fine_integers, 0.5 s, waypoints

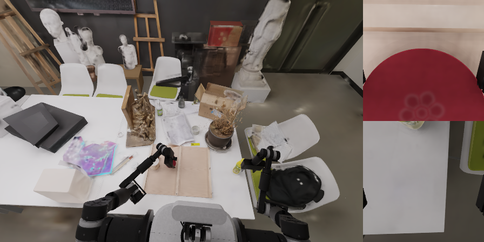R 483 -434 217, 2 -1 -100, 1 -100 1, 80. L 570 139 52, 0 -37 -93, -100 -2 0, 79. Camera -55 58 1410, 63 3 -78, 8 -100 3
48284,-43379,21745,31348,90,242,8000,56989,13906,5190,20309,-19933,3876,7893

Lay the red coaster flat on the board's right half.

48278,-43379,21738,31348,90,242,8000,55565,2022,6354,21661,-18659,4214,7203
